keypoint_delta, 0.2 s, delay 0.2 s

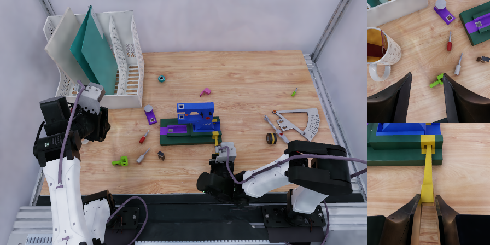R 117 880 401, -3 29 96, 100 -1 4, 16. L -256 682 426, 25 57 78, 94 4 -33, 37. Camera 920, -1 85 53, 100 1 0

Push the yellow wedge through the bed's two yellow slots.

R500499515511500500479501499 L500500500496499502504500499
